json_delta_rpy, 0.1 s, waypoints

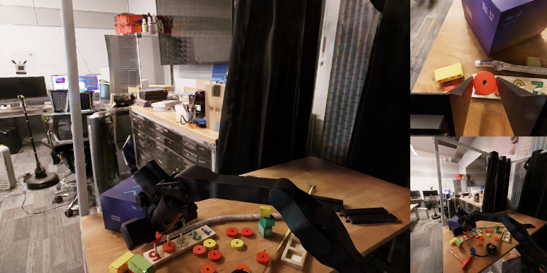R 575 166 82, 62 -4 -78, -6 -100 0, 33. Camera 51 462 506, 71 -65 -27, -68 -73 -2

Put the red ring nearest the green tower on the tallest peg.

{"arm": {"position": {"x": 0.0, "y": 0.0, "z": -6.0}, "rotation": {"roll": 0.0, "pitch": -0.1, "yaw": -0.2}, "grip": 0.32}}
